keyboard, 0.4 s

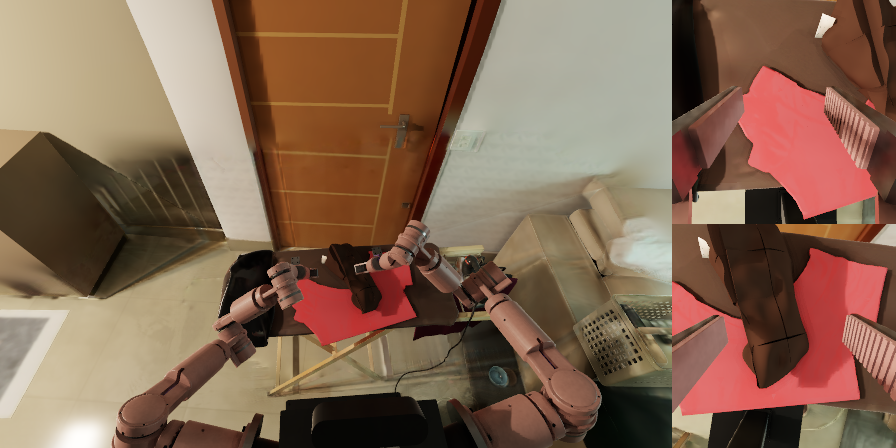R 119 928 551, -10 89 43, 98 1 21, 81. L -123 966 543, 7 89 45, 99 -11 6, 60. Camera 1129, 0 78 63, 100 1 0

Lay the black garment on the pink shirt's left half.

R> a30 w1 k1 L> a98 r2 s10 k4 j4 z17
